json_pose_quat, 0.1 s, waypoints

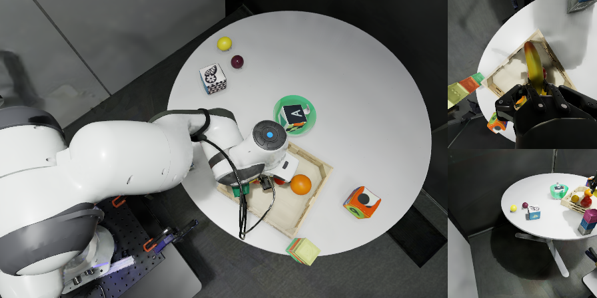R 550 -158 140, 2 -3 -100, 39 92 -2, 32. Camera 340 -255 1063, 18 24 -95, 78 -63 -1
{"arm": {"position": [0.550, -0.158, 0.140], "rotation": [0.014, 0.197, 0.980, -0.014], "gripper": 0.032}}

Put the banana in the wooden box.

{"arm": {"position": [0.551, -0.196, 0.145], "rotation": [0.001, 0.315, 0.949, 0.001], "gripper": 0.000}}
